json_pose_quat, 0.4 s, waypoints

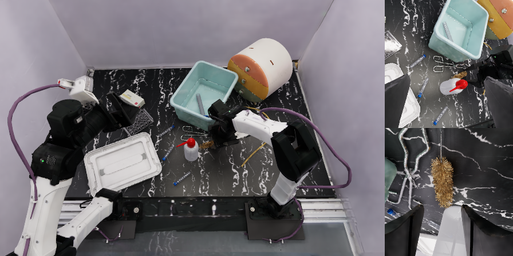R 277 -80 58, 19 7 -98, -94 -27 -20, 47. L 218 212 374, 89 -32 -32, -14 -86 49, 90. Camera -179 -1 949, 50 1 -86, 0 -100 -1
{"right": {"position": [0.277, -0.080, 0.058], "rotation": [0.084, -0.795, 0.598, -0.055], "gripper": 0.047}, "left": {"position": [0.218, 0.212, 0.374], "rotation": [0.253, 0.809, 0.080, 0.525], "gripper": 0.090}}

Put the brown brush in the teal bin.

{"right": {"position": [0.283, -0.079, 0.033], "rotation": [0.090, -0.789, 0.605, -0.064], "gripper": 0.048}, "left": {"rotation": [0.253, 0.808, 0.080, 0.526]}}
